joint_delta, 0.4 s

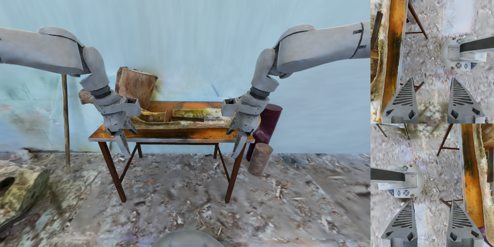R joints 61 -57 -125 -124 49 -55 48, 348 -181 211, 18 13 -98, 98 -7 17, 119. L joints -69 67 136 -123 -37 47 -57, 348 250 212, 18 -13 -97, -98 -7 -17, 119. Base. Camera -116 24 581, 86 -1 -50, -1 -100 1

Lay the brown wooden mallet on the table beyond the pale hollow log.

L500500500500500500500499 B517500500
